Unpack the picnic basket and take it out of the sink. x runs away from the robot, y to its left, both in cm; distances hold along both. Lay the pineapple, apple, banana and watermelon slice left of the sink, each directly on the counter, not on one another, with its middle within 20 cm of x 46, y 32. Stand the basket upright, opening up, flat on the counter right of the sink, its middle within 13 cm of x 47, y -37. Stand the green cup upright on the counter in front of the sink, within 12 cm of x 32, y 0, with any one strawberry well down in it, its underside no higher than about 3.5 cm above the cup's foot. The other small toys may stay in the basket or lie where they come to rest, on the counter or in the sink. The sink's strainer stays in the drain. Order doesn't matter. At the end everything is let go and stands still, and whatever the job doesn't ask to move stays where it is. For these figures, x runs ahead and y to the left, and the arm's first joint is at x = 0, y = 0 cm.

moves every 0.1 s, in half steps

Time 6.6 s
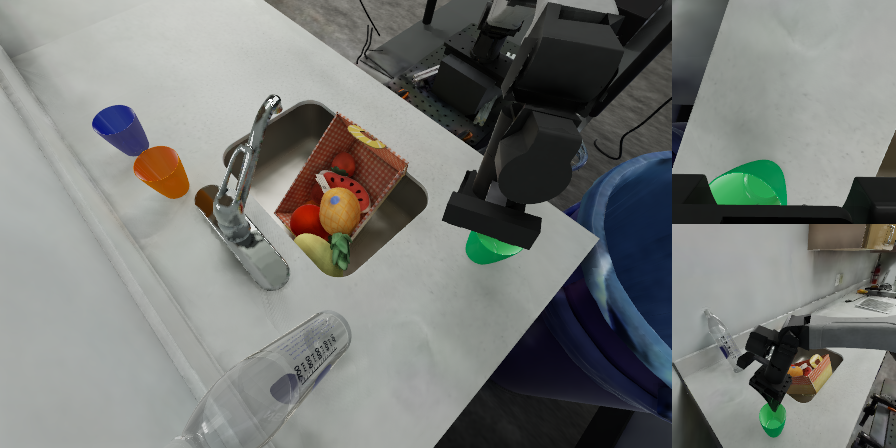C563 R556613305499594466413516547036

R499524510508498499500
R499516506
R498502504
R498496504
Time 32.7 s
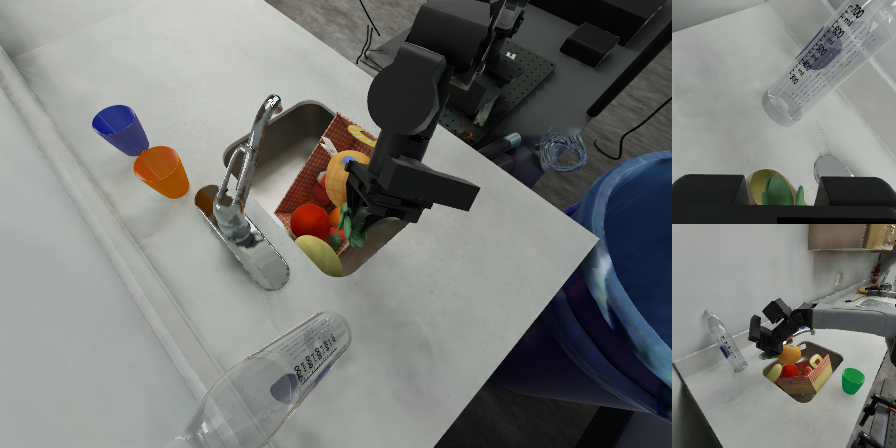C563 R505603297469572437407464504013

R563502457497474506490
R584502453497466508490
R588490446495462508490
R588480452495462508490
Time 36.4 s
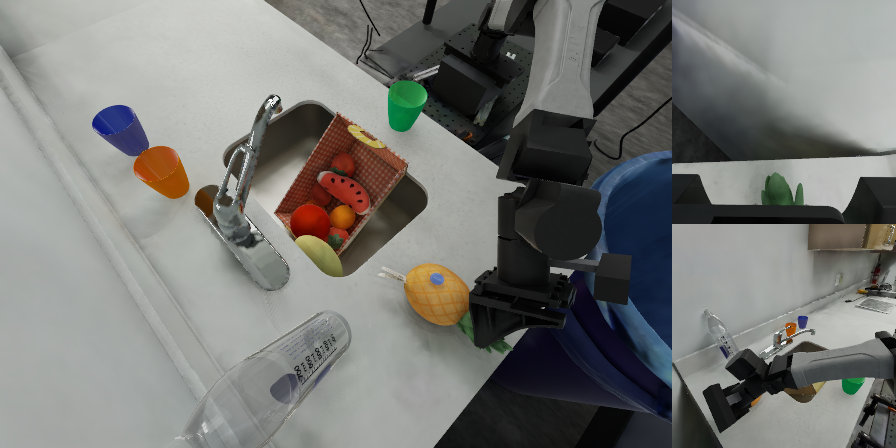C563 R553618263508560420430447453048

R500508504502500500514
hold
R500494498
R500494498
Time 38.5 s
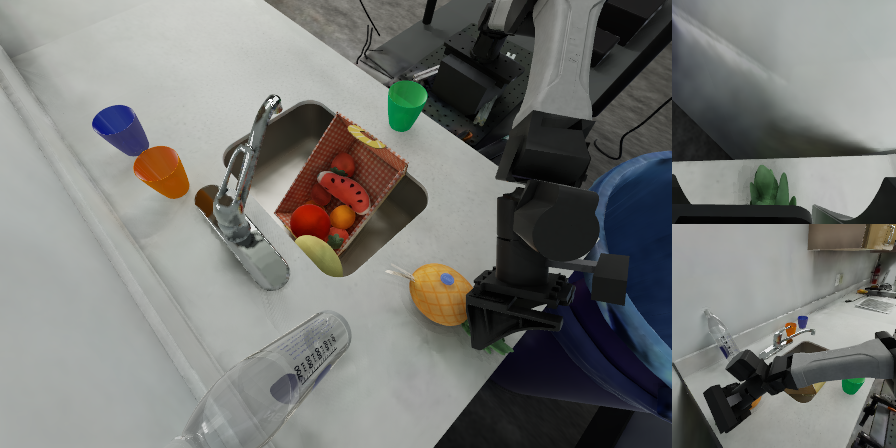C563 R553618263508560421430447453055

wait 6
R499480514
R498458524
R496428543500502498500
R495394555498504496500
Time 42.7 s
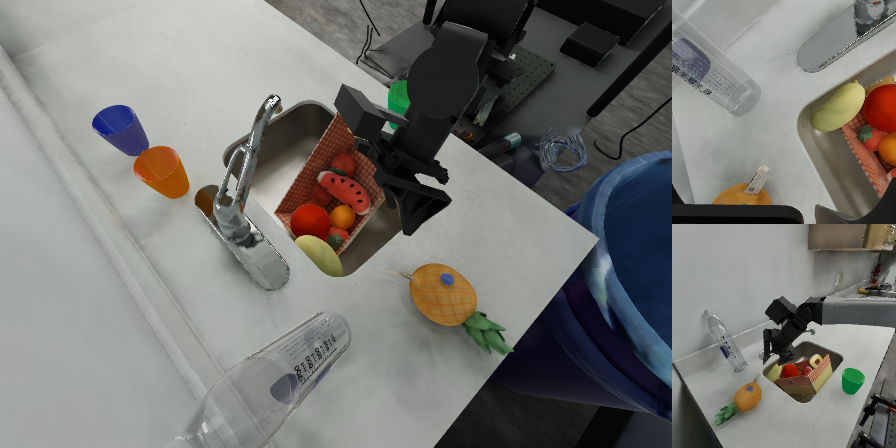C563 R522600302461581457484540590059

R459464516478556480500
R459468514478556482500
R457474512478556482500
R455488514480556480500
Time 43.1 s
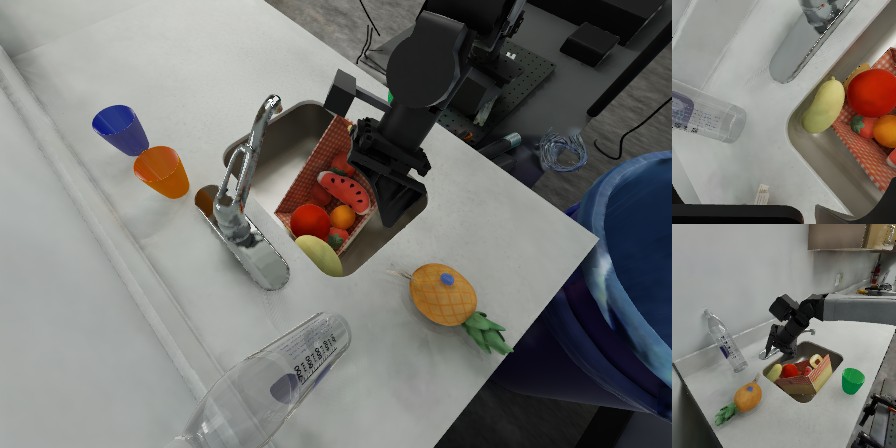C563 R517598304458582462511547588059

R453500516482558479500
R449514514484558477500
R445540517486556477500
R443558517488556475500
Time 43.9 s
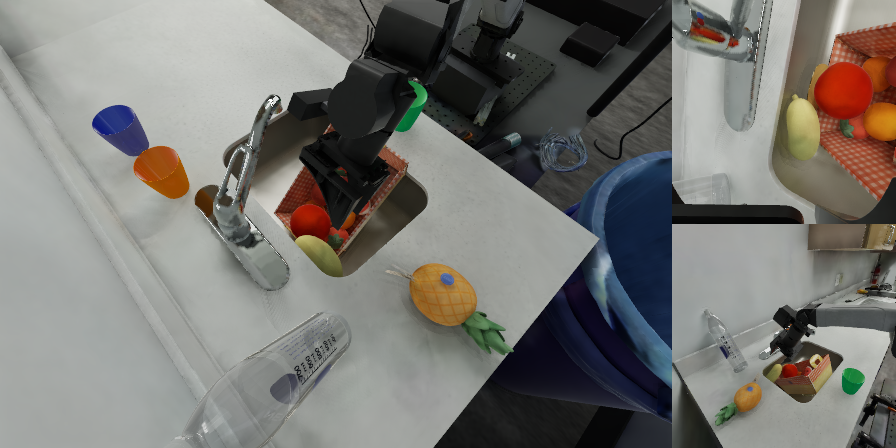C563 R503611306458586472554548569059

R479584514503510492500
R481582514503506492500
R488576519505504492500
R491558517505504492500
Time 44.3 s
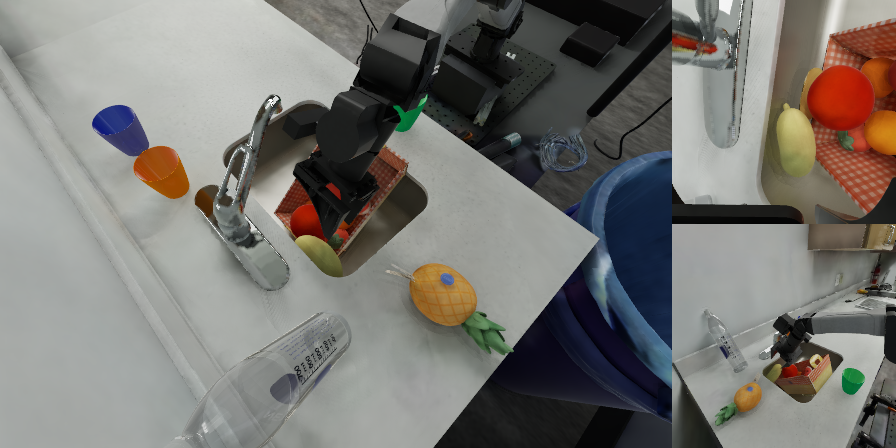C563 R500620307458587474556547568059

R493552517503504494500
R493546513503502494500
R493544513503502494500
R493544515503502494500
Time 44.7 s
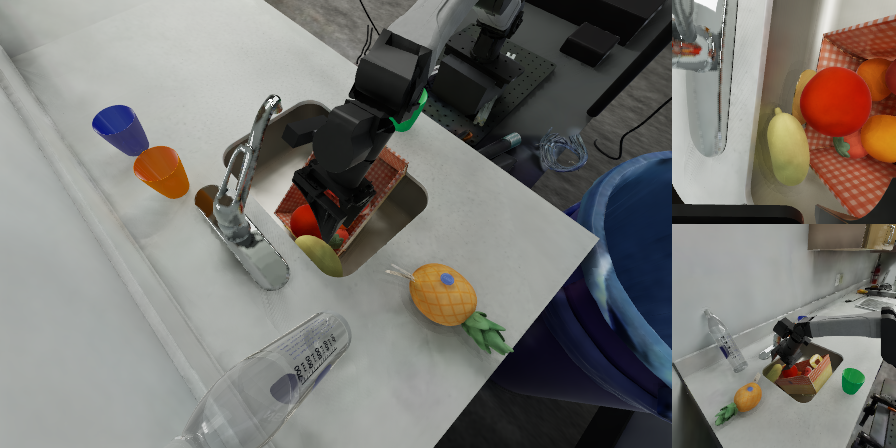C563 R499624307459588476557546568059

R493538513
R491532511
R493534511
R495540514503502494500
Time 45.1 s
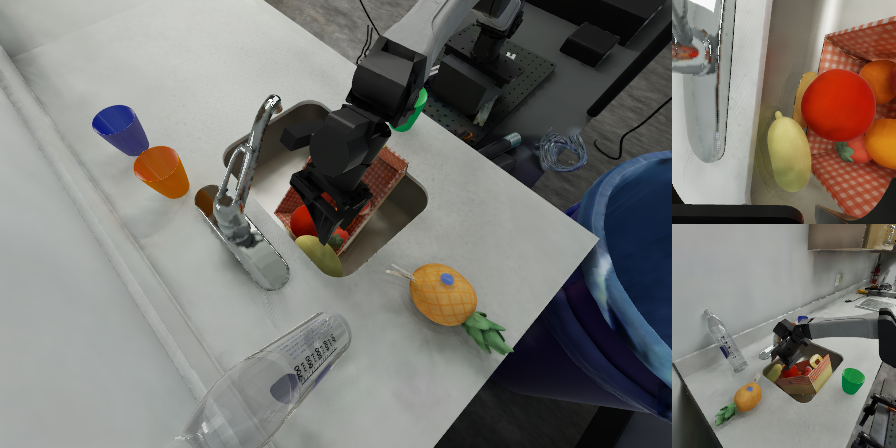C563 R498626307458587475557547568059

R499538516503500494500
R499532514503500494500
R499524512
R499522512
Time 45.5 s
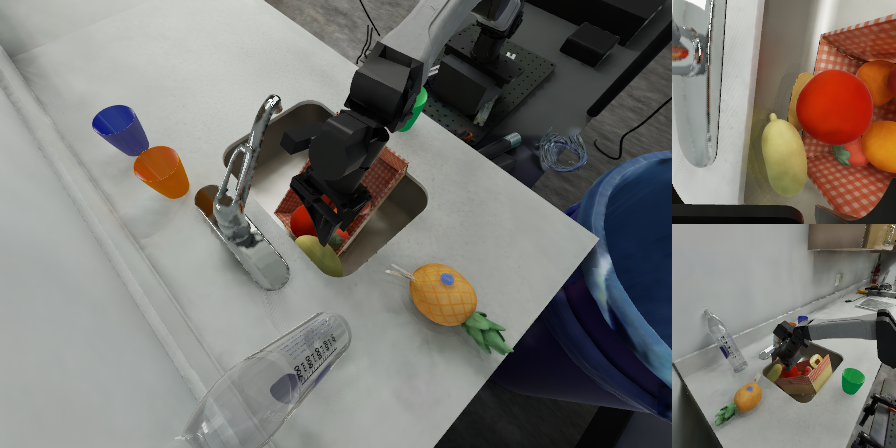C563 R498628307459588476557545568059

R499520512
R499518512
R499518512
R503518508
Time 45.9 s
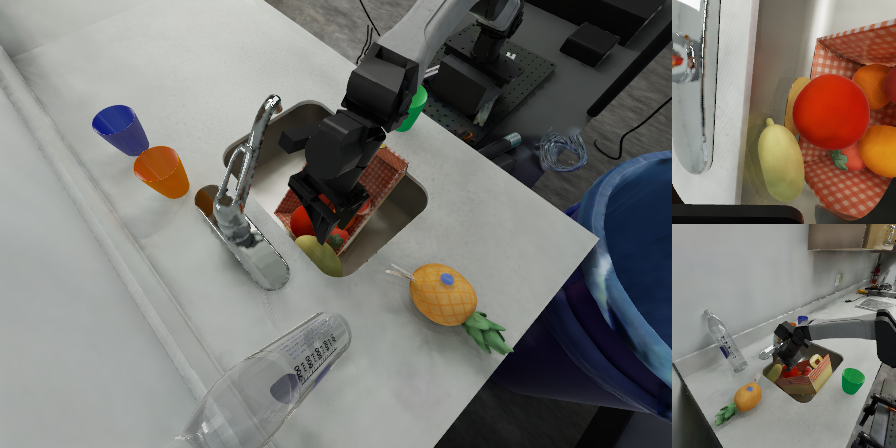C563 R497629309460588477558545568059

R506512503
R506506499
R504502498
hold
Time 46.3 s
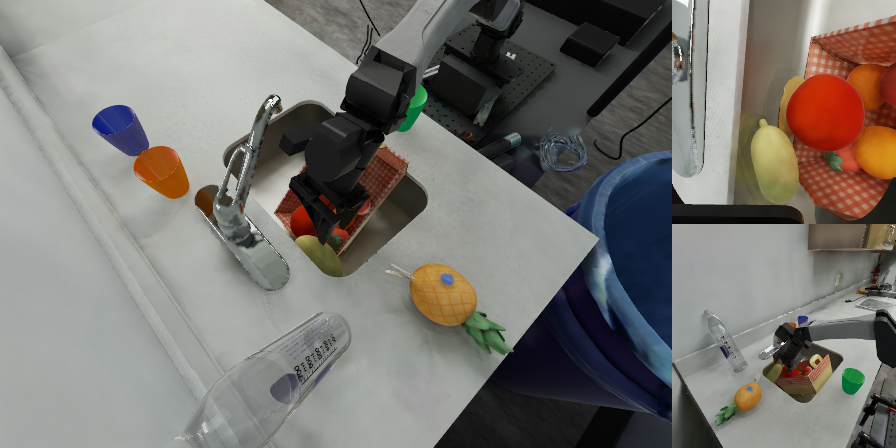C563 R498630309461589477559543568059

hold
R491518493
R483534487
R483532489
R479522486
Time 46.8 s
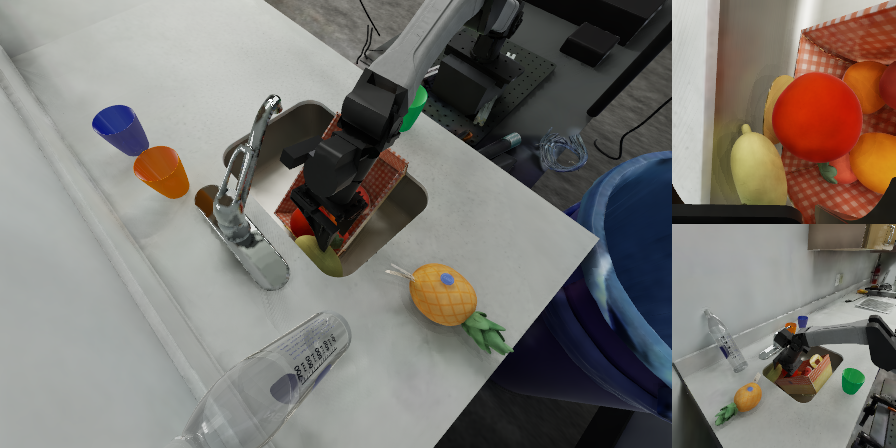C563 R498639309463591479559540570059

R470502480494502504500
R466492479493502507500
R471500488494502504500
R475502492
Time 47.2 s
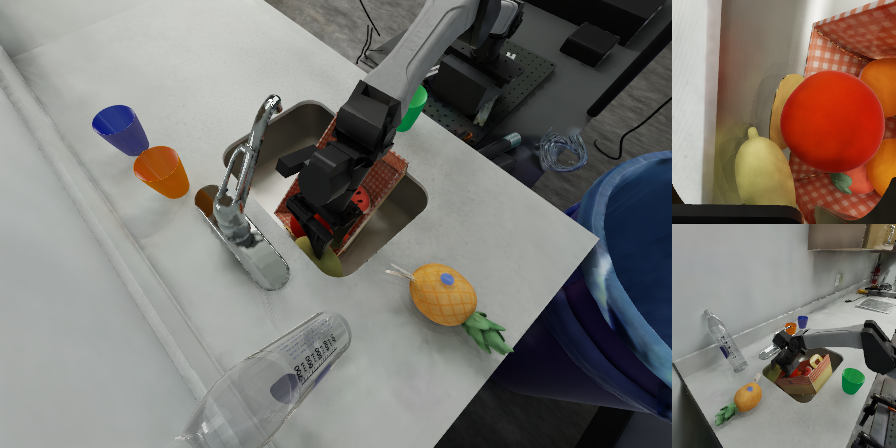C563 R496641306462590477559542569059

R477504494
R478506496
R480508498
R478510498
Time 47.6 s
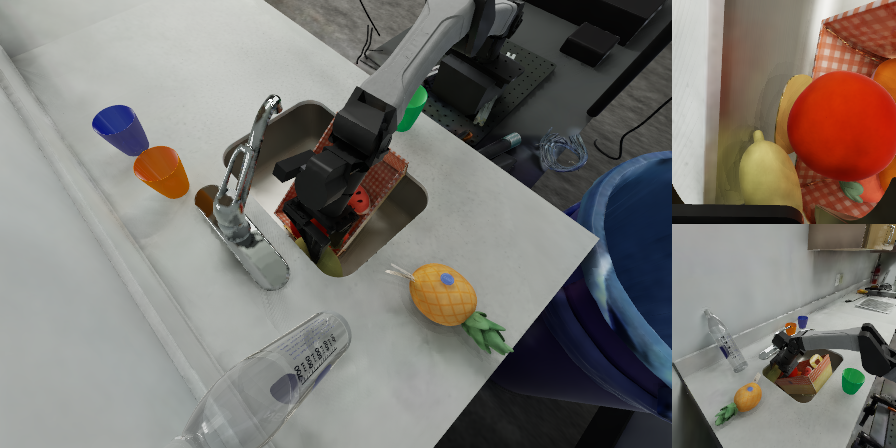C563 R494642305462589475558544568059

R480508500
R484504505
R489498507
R489496507
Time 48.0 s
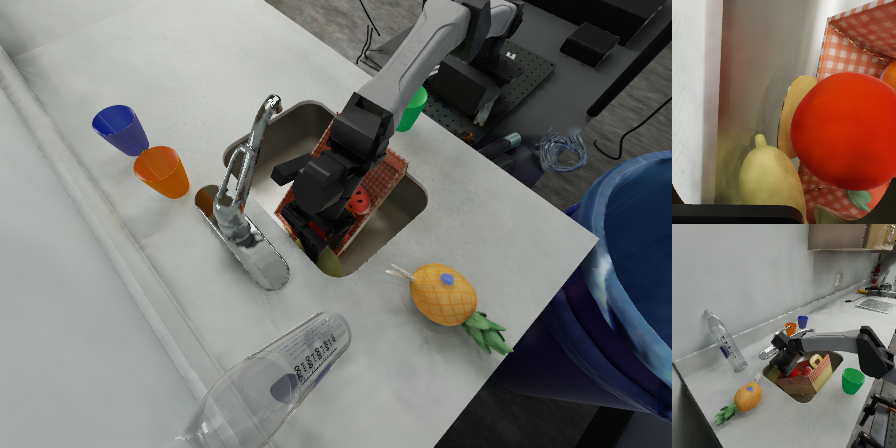C563 R493644304461589475558544568059

R489496507
R489496507
R491496507
R491494507
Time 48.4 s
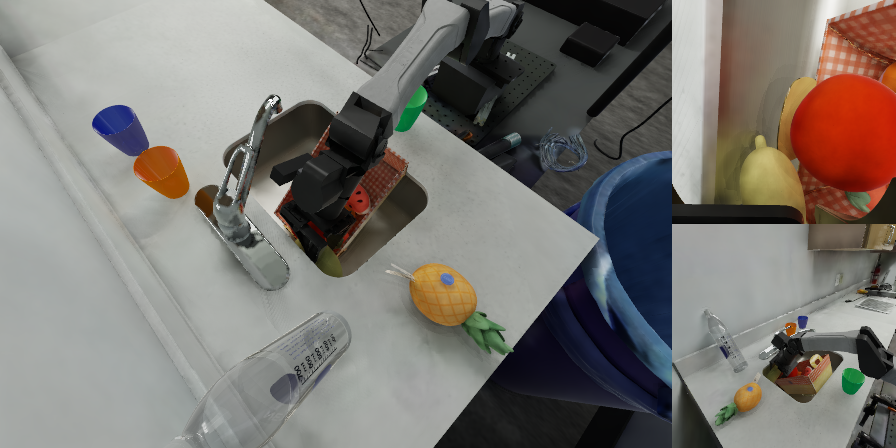C563 R493644304462589475558544568059

R492496505
R494496503
R496496500
hold
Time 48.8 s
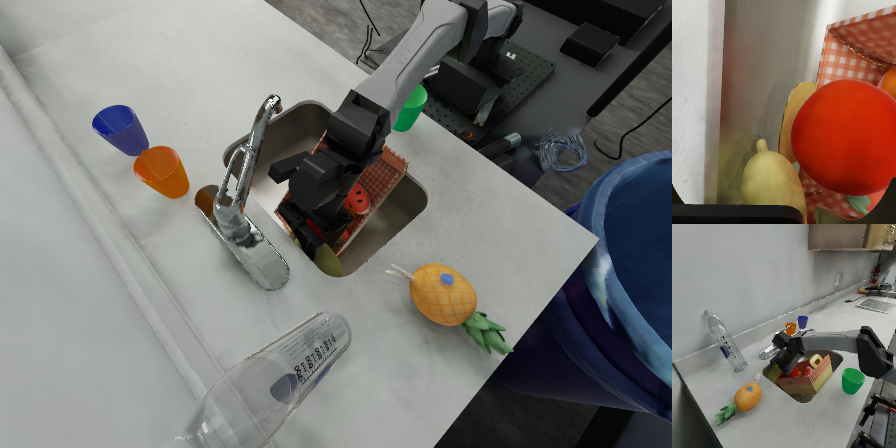C563 R492643305461589476559544568059

hold
hold
R500498498500500502460
R502498498500500500460
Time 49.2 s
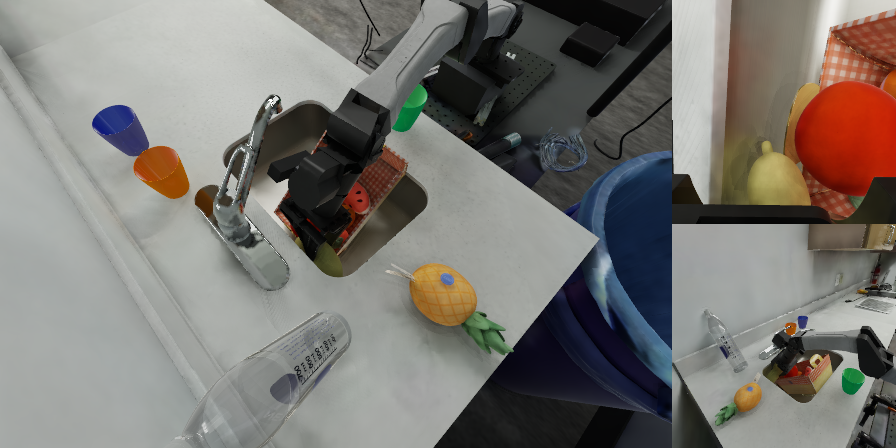C563 R491643305461589476559544568043

R504504500502500500460
R504504500502500500460
R504504500502500500460
R504504500502500500460
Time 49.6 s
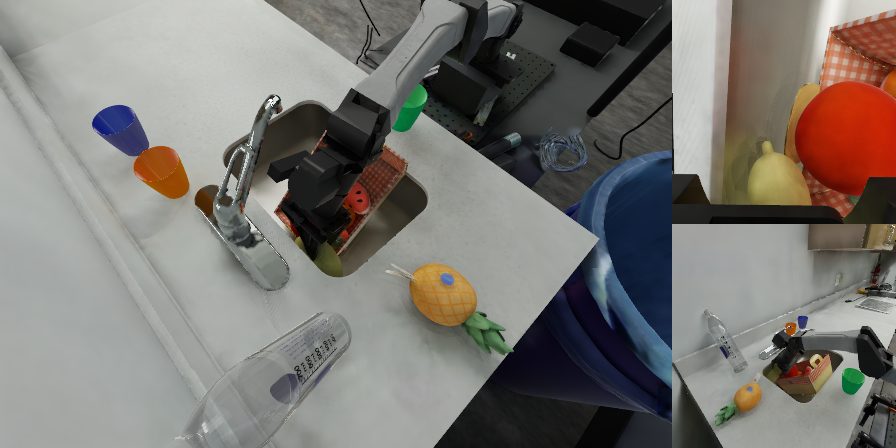C563 R491643305461589476559544568041

R506482501500500500490
R510458503498500502490
R525436514
R542412523
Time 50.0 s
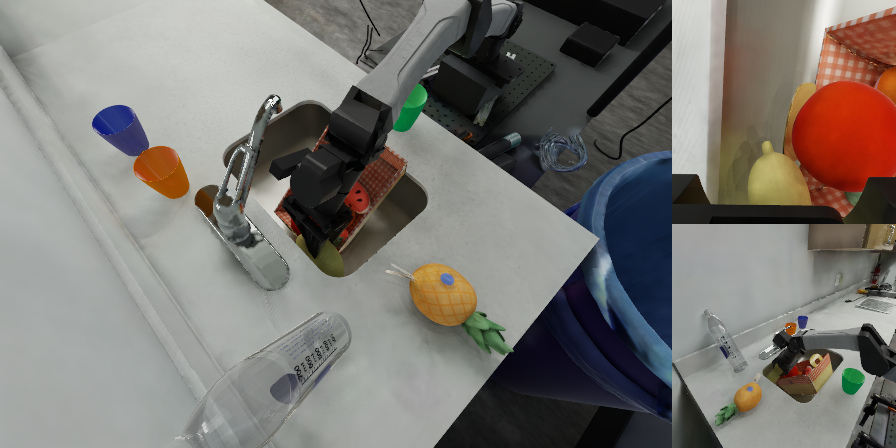C563 R493641307461589477559544568041

R546380524
R540362521
R537342509490498505490
R532320497485498509490
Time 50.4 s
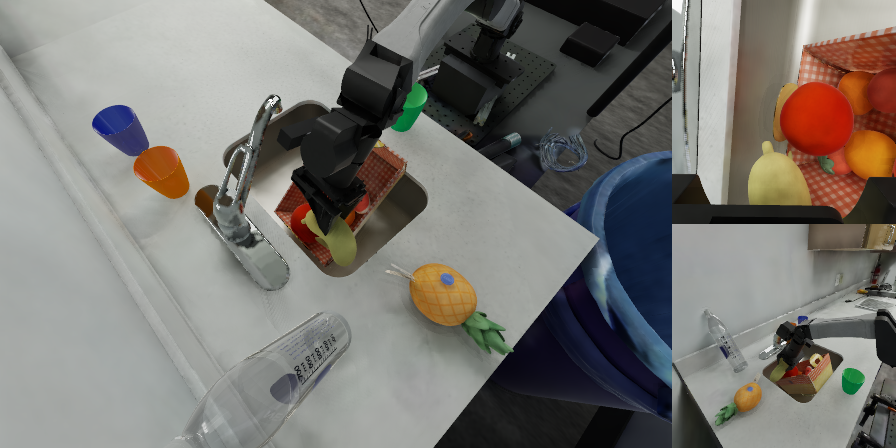C563 R498628313462591481560540569041

R523348490483498509490
R521338486479498512490
R521328488479498512490
R517352487481498510490
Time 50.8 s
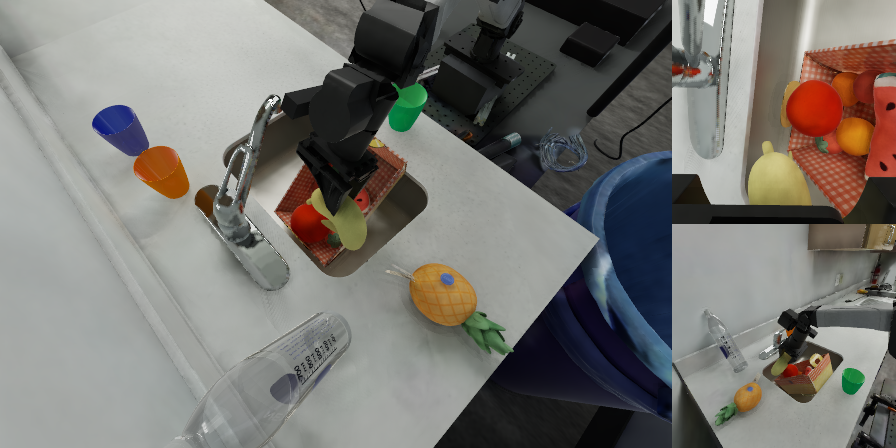C563 R501614315461590481560540570041

R510344479475498514490
R512346481475500512490
R515372485479500510490
R512392481479500510490
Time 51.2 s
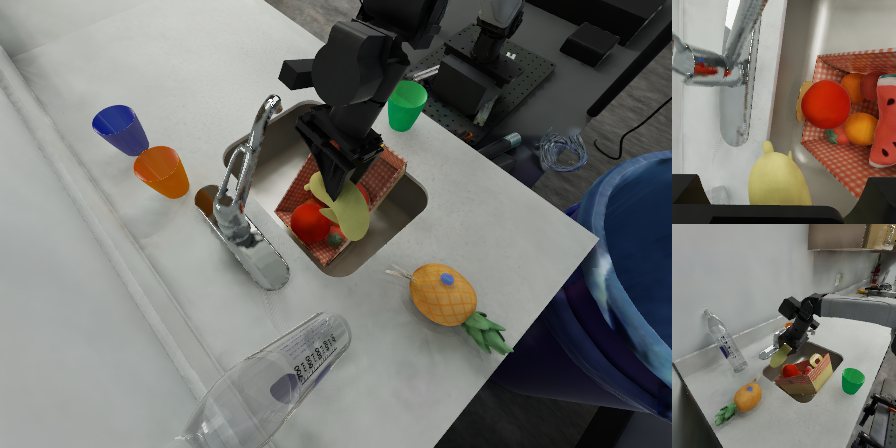C563 R501603314459589478558544568041

R513412483481498508490
R513422485483498508490
R513422485483498508490
R513422485483498508490
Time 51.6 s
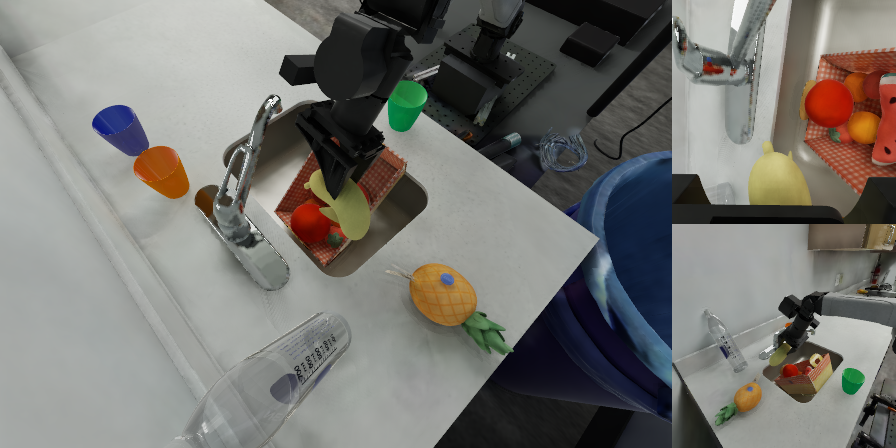C563 R501601314458588477558546568041

R511428487484498505490
R507448489486500503490
R503472492492500501490
R502496496
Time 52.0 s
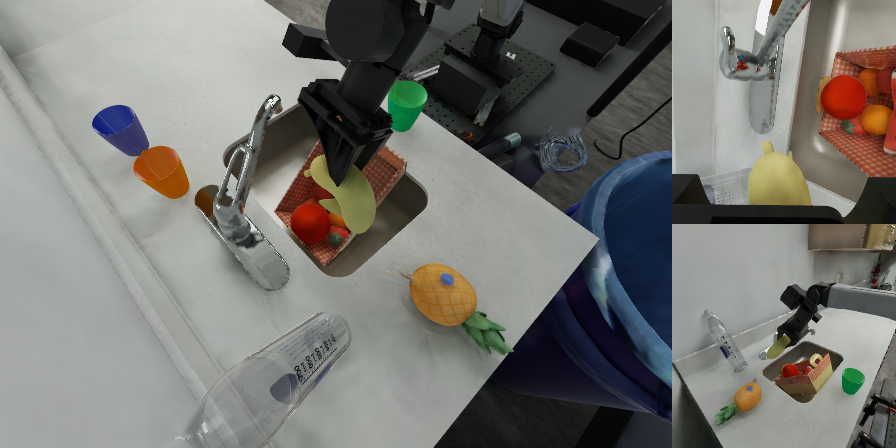C563 R502592312455585471556552564041

R502508498
R502510498
R500510500
R500510500
R500508500
R500510500
R500508500
R500508500
R500508500
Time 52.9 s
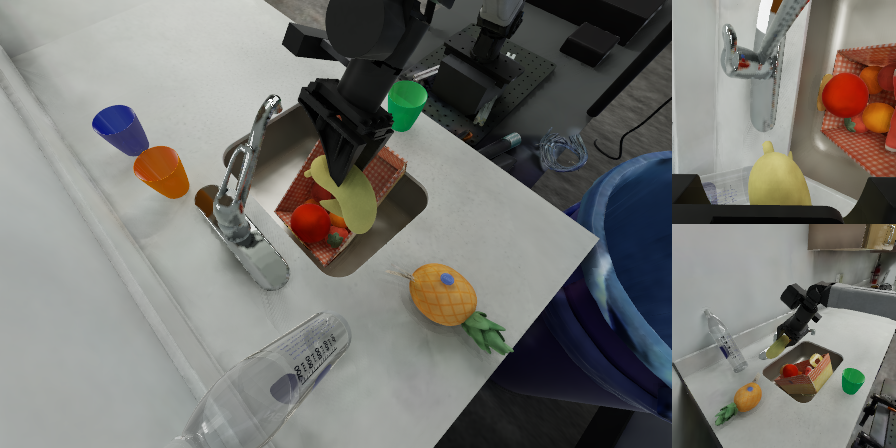C563 R502591312456585470556552564040

R500508500
R500510500
R500510500
R500512500
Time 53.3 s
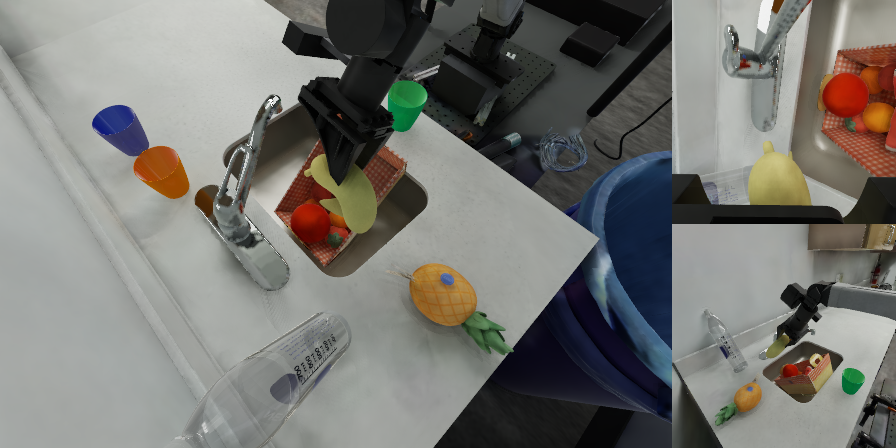C563 R502591312456585470556552564040

R500512500
R500512500
R520514494502492498490
R539514489502484496490
R567514484501474492490
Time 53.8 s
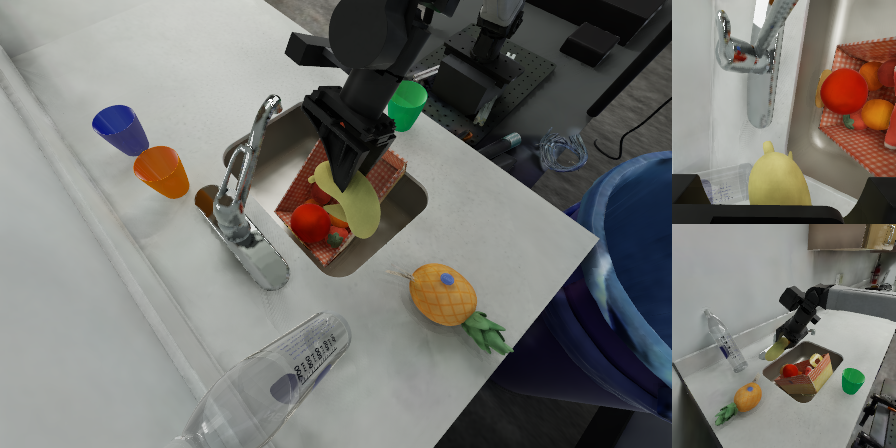C563 R505595310458586470556550566040

R587504481501466492490
R579484483497468494490
R579466483494466497490
R581454485492464497490
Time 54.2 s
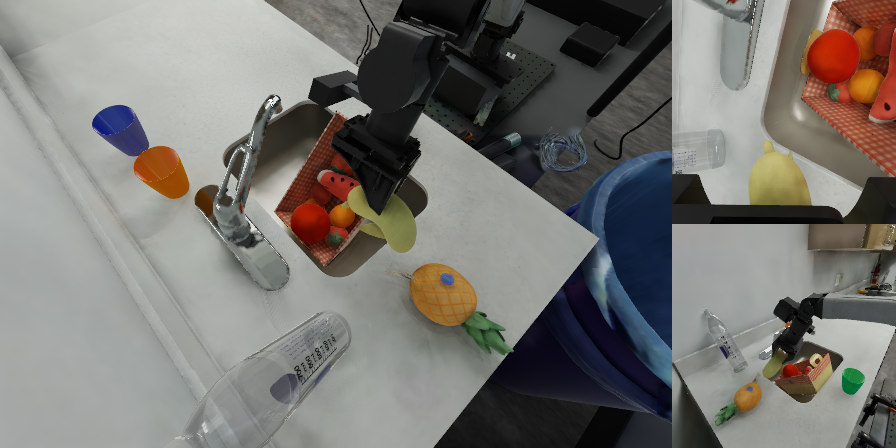C563 R518601307470590467548544576040

R573454488490466499490
R579458485492464497490
R587464485494462495490
R579468489494466495490
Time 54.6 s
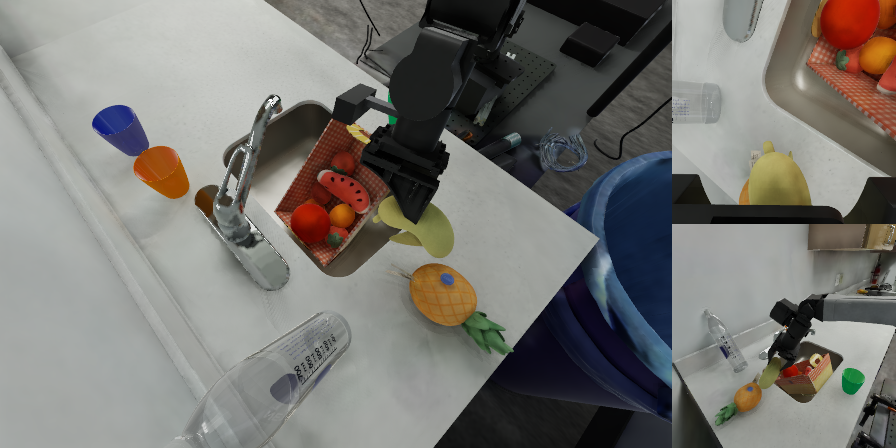C563 R530600302479590461536544582040

R583470489494464495490
R586472491496462494490
R576472494496466494490
R580474491496464494490
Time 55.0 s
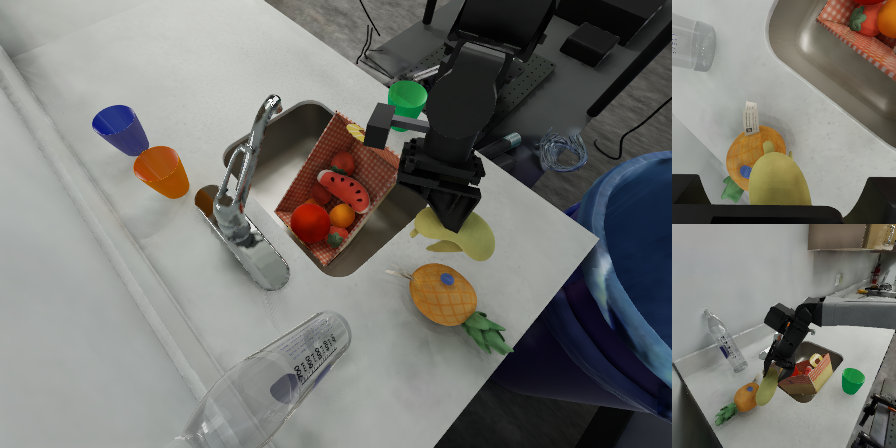C563 R543600300491591459524542587040

R581474485493464493490
R573476484494466495490
R576482477494464495490
R580498477495464492490
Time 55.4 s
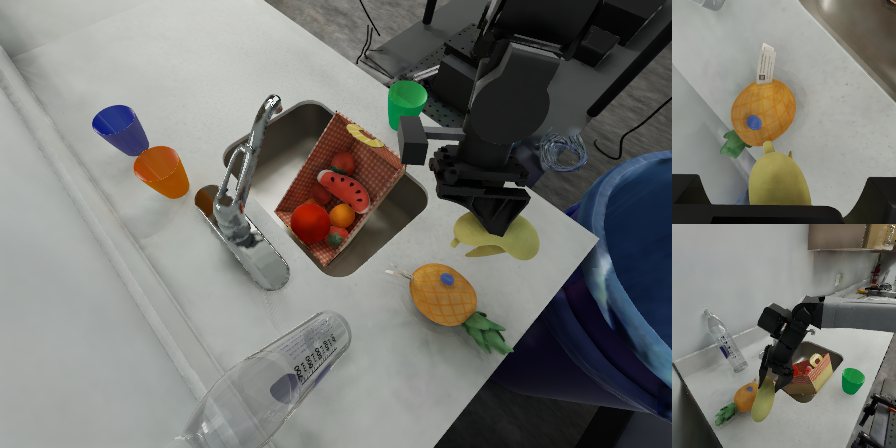C563 R556597297501590456511544589040

R573508482499466492490
R575518484499466492490
R573520482497466492490
R571520482497466492490
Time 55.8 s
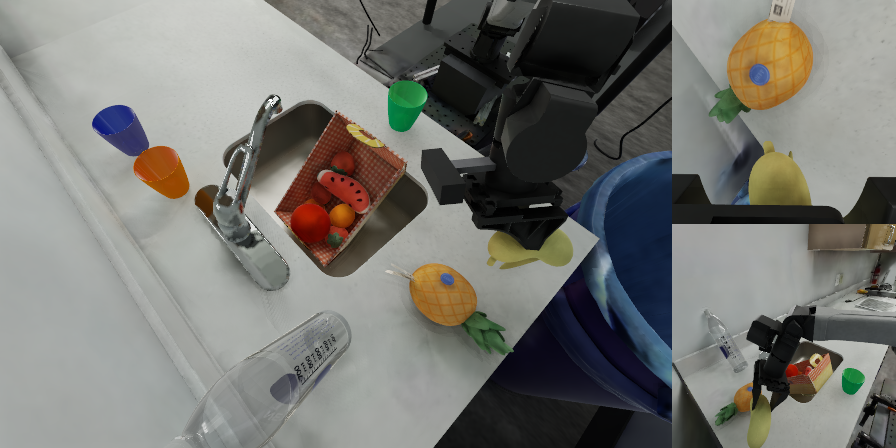C563 R568601293513590458498542591040

R553540485497474494490
R535556491496480496490
R520566498498486498490
R513554513504490498490
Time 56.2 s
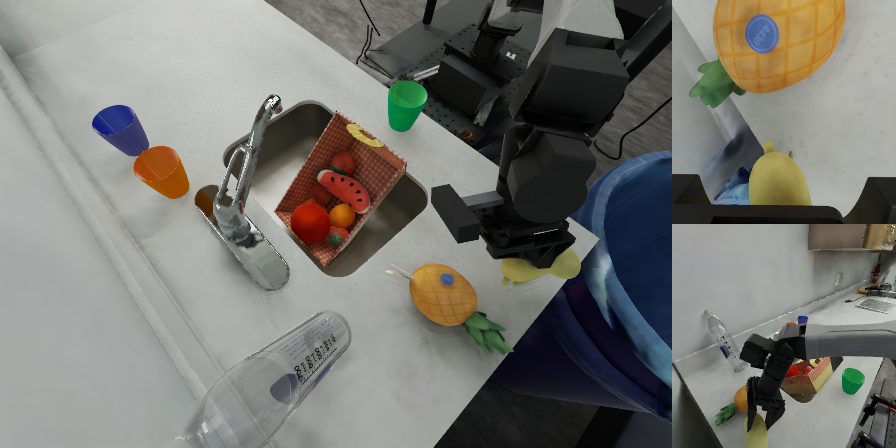C563 R575610291519589458491544589040

R505536510502494500490
R503530506
R503534508
R503534510
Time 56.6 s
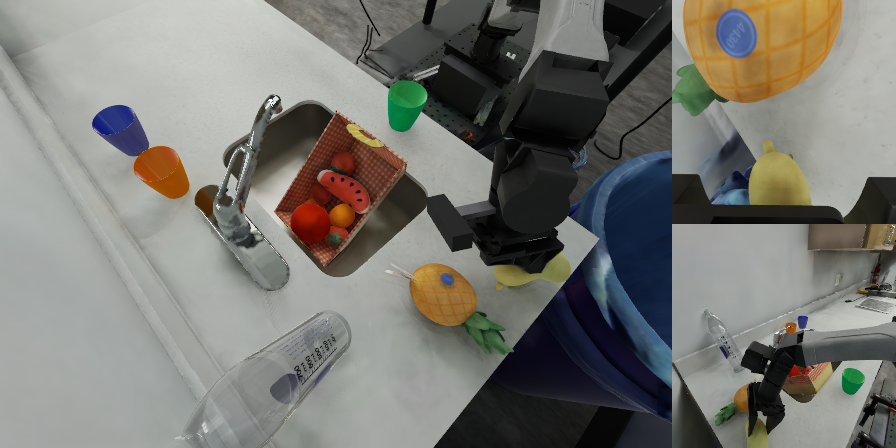C563 R575615290519589458490544589040

R503522510
R503520510
R503520510
R503522510
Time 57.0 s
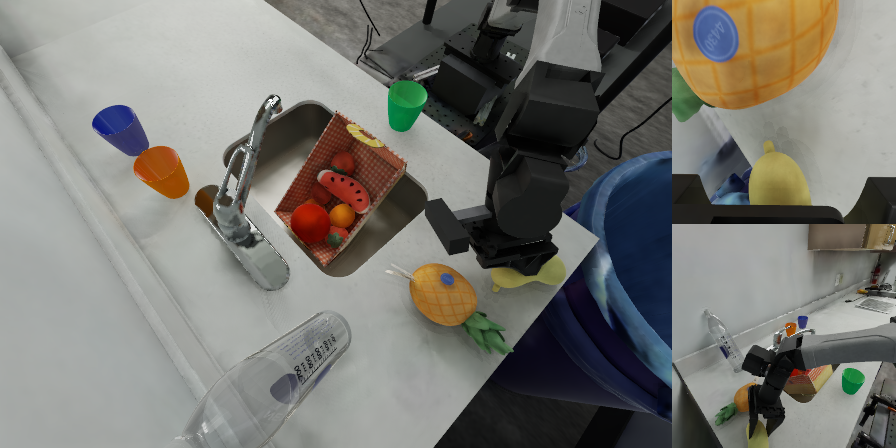C563 R575618291519589458490544589040

R503524510
R503524508
R503520510
R503516512
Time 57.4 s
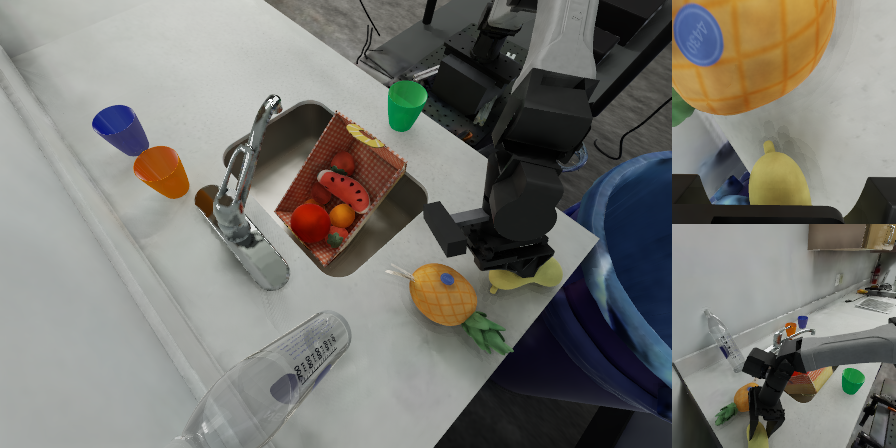C563 R575619290519589458490544589040

R503514512
R503512510
R503512510
R503512510
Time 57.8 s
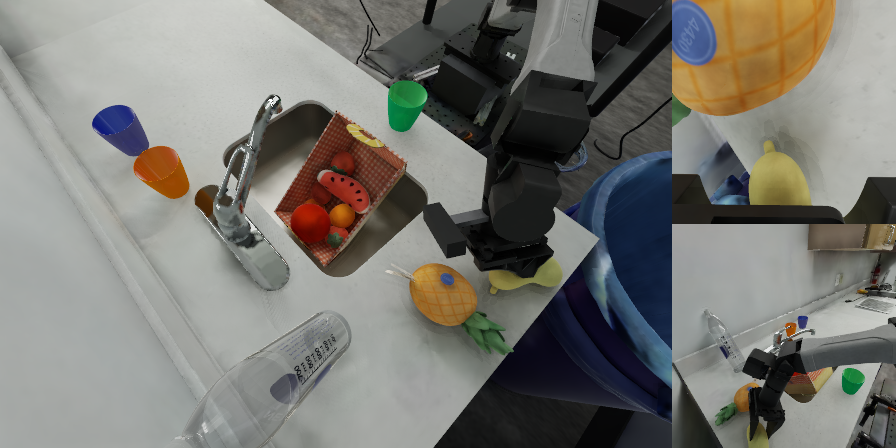C563 R575620290520589458490545589040

R501510510
R499506510502498502524
R497504508500498502524
R497502506500500504523
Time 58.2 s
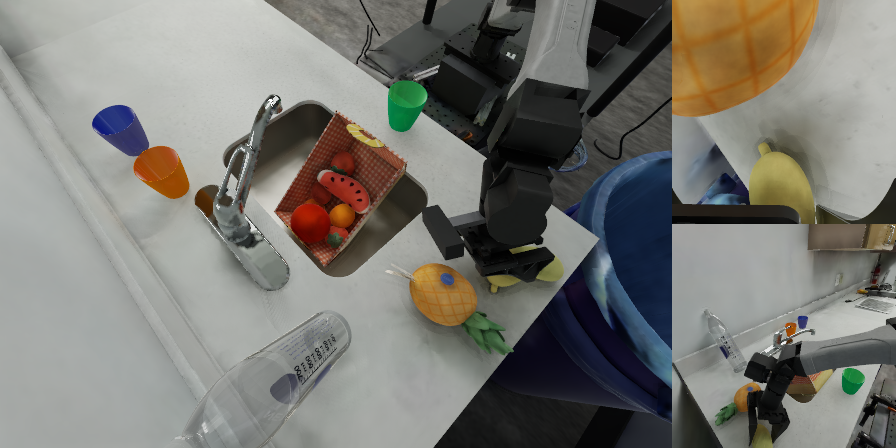C563 R576623293522589461489542590063

R494488497
R493478489494502503500
R495476490494502501500
R497476490494502501500
R497476490
R497478490
R497478490
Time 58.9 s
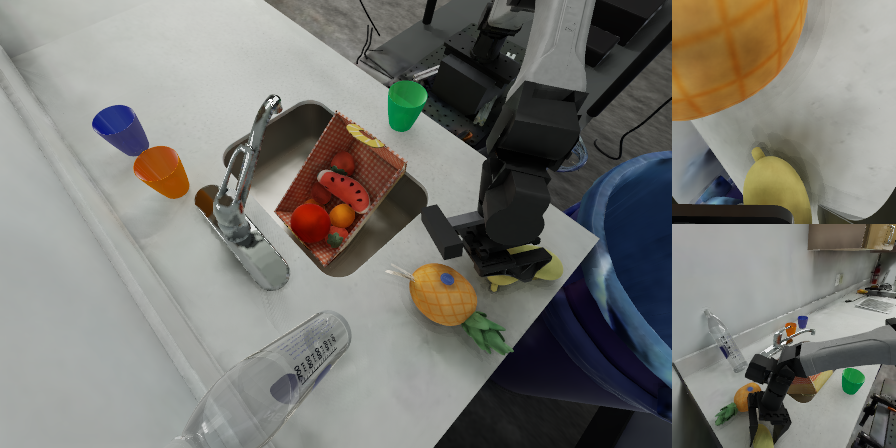C563 R576624293521590461488542590064

R497480490
R497484492
R500490496
hold
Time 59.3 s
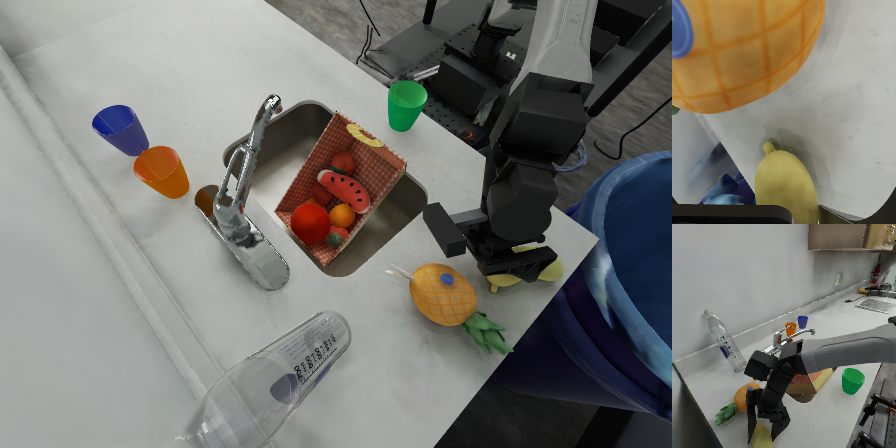C563 R575621292520589459488544589064

hold
hold
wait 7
R498478504
R497454508
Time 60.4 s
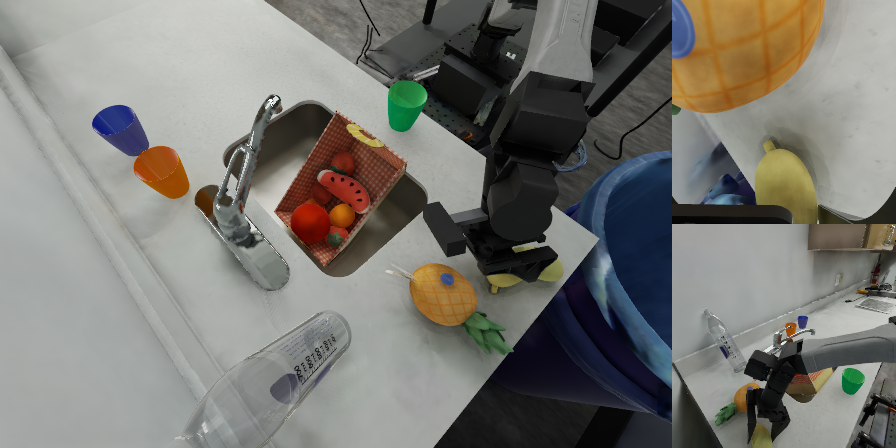C563 R575620292520589460489543590064

R497414510
R495380510
R479364510485496507500
R463362513477492514500
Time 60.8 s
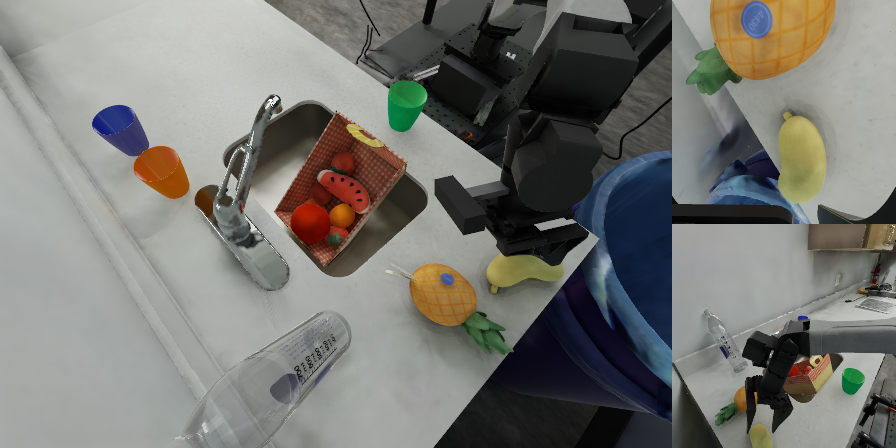C563 R575604294520589458488544589064

R438402525482488524510
R416446531489486531510
R416484531497486532506
R413510536505484536500
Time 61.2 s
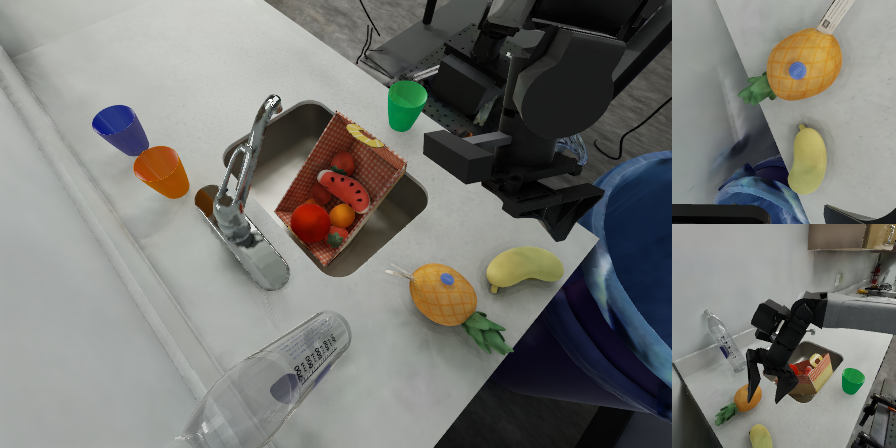C563 R565591297511587451478550584075

R411516536507480538500
R418518529505482536500
R410528530509482537500
R406538532511482539500
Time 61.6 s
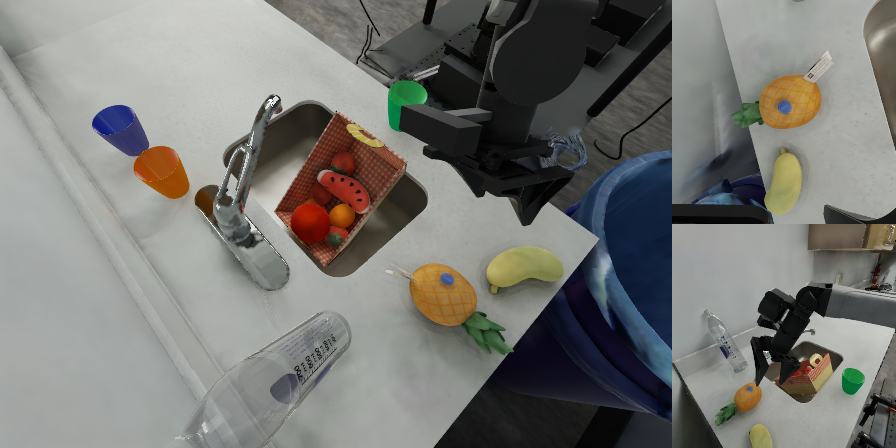C563 R553589301499587451463546581075

R416536527511482535500
R412542532513482535500
R406540532513482537500
R416538529513484533500
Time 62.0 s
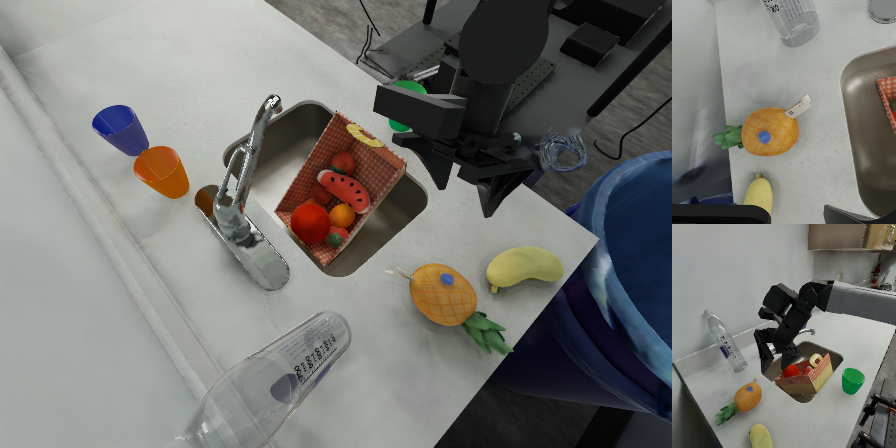C563 R541590303487586450450538578075

R413540536517482535500
R411542540519482535500
R417542537519482533500
R413544539519482533500
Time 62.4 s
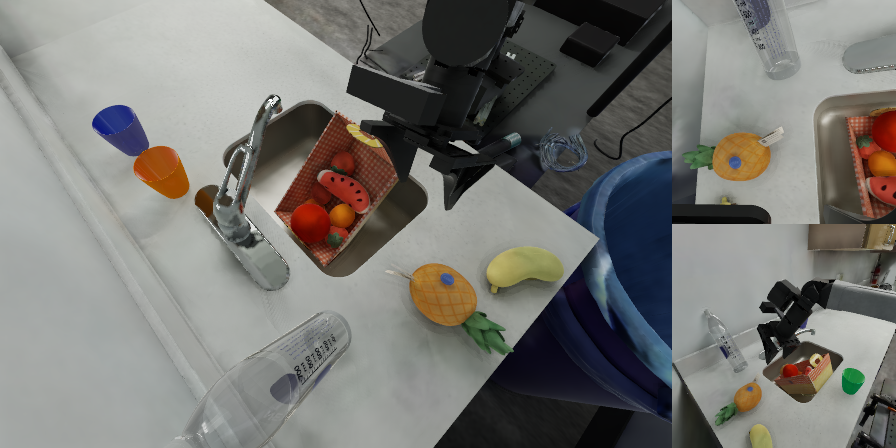C563 R528590306476583450438527574075

R409546544521482532500
R418540545523482530500
R416538547522482528500
R413542543522480528500
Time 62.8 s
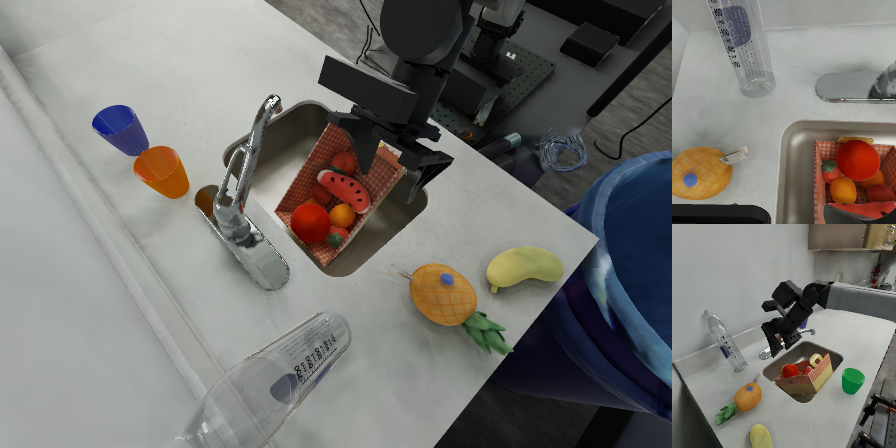C563 R515591310466580451430513570075

R411550544524478528500
R416574547528478522500
R424596547530478518500
R433610544531480511500
